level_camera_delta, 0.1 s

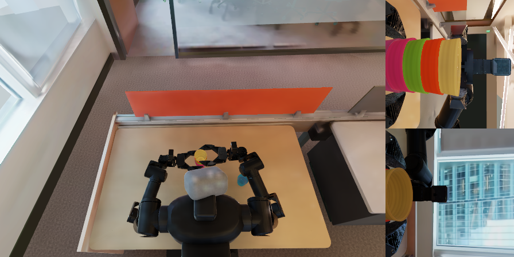R 13 1083 516, -100 2 0, 0 -1 100, 75. L 35 1166 518, 100 0 1, 1 1 -100, 75. Camera 1430, -2 84 55, 100 2 0

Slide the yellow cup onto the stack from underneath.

R500480500500500500459 L500500500500500500459
